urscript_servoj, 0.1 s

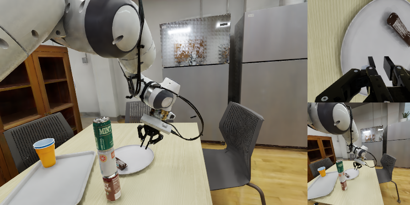R joints -29 50 21 -89 10 125 -30, 659 -44 96, -8 45 -89, -12 88 45, 21. Camera -16 -327 485, 93 30 -24, 28 -96 -8
servoj([-0.5012, 0.8736, 0.3607, -1.5462, 0.1783, 2.1802, -0.5271])
rq_move(193)

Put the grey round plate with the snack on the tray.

servoj([-0.5209, 1.0090, 0.3608, -1.3381, 0.1757, 2.0623, -0.5879])
rq_move(191)
